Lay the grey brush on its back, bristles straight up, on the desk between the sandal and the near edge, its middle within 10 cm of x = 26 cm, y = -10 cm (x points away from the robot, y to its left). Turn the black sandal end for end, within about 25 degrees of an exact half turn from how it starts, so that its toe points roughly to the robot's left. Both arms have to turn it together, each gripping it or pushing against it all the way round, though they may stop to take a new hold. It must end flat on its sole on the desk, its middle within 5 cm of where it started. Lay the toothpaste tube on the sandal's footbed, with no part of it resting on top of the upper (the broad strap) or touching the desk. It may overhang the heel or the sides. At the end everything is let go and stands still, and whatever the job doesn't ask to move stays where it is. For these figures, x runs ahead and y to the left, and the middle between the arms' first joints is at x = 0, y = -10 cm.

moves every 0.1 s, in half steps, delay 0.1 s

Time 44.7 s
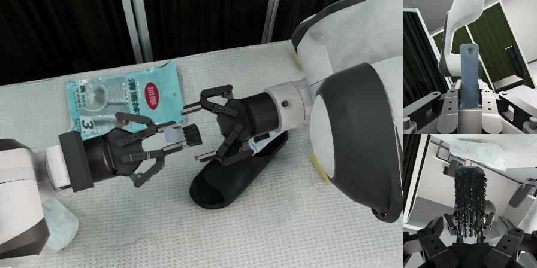C561 R493664343405500468529539413079e548568293 L490650336596482521527540413023e395569255

R495522507504508499500
R497518506504506499500
R499512504
R501506504
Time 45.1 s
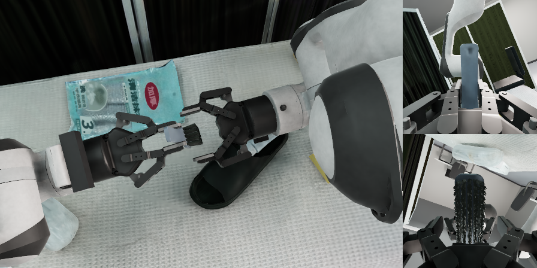C561 R492666343404502471527540413079e548568293 L490650336596482521527540413023e396569255

R503502505
R504500503
hold
hold
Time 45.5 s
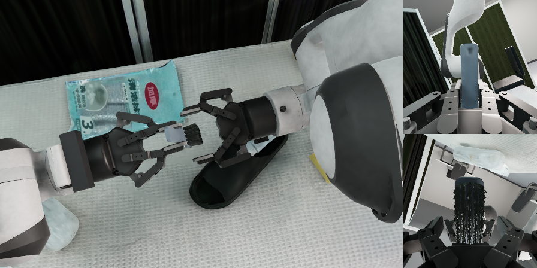C561 R492666343404502472526540412079e548568293 L490650336596482521527541413023e396568255

hold
hold
hold
hold
